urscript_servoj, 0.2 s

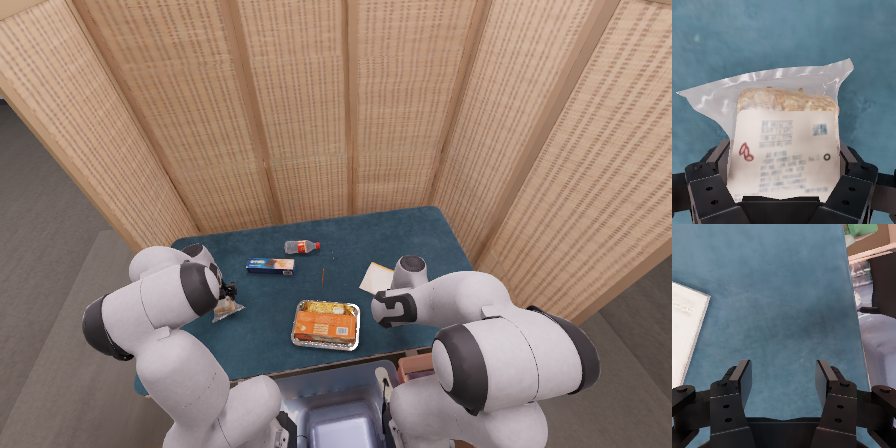R joints 7 -16 -6 -171 -3 154 59, 316 -239 111, -1 1 -100, -98 18 1, 45. L joints 26 15 -5 -139 5 154 139, 456 425 68, -1 2 -100, -22 98 2, 66. Camera -121 -10 1131, 66 -3 -75, -8 -100 -3
servoj([0.1169, -0.2791, -0.1060, -2.9777, -0.0545, 2.6891, 1.0337]) # right
rq_move(120) # right
servoj([0.4573, 0.2697, -0.0878, -2.4299, 0.0908, 2.6901, 2.4240]) # left
rq_move(58) # left

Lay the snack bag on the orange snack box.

servoj([0.4649, 0.2300, -0.0966, -2.4385, 0.0728, 2.6578, 2.4409]) # left
rq_move(57) # left
